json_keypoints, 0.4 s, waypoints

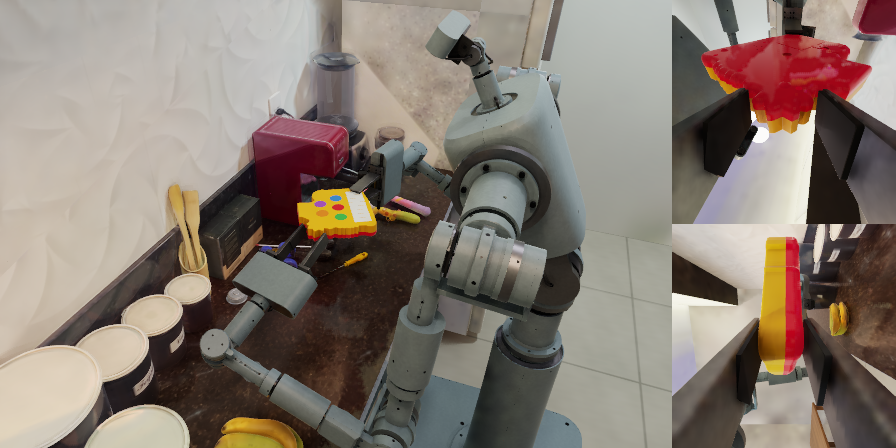R 322 -12 300, 24 97 0, 1 0 -100, 31. L 356 176 298, -23 -91 34, 97 -25 -1, 51. Camera -27 995 948, 31 -77 -56, -93 -37 0
{"right": {"points": [293.5, -128.8, 299.9, 322.1, -12.3, 325.7, 322.4, -12.2, 274.9]}, "left": {"points": [382.8, 285.8, 257.8, 390.0, 167.5, 298.0, 321.1, 184.9, 298.9]}}

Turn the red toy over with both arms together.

{"right": {"points": [294.8, -129.6, 301.5, 323.8, -13.3, 312.4, 324.1, -13.2, 292.4]}, "left": {"points": [382.3, 285.7, 258.9, 392.7, 166.6, 299.4, 316.9, 185.9, 300.2]}}
